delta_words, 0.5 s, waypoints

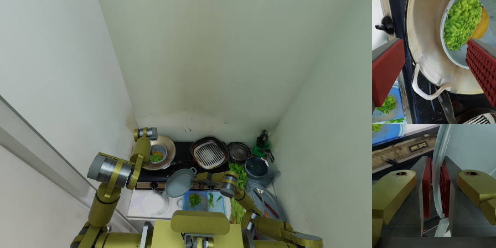R 41 1096 462, -50 82 27, -83 -55 14, 7. L -235 1024 583, 0 98 19, 8 -19 98, 55. Camera 1361, 0 76 65, 100 0 0

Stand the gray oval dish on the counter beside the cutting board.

R close 7 L right 52 down 1 near 54 tipnear 13 ccw 28 tipright 11 open 2
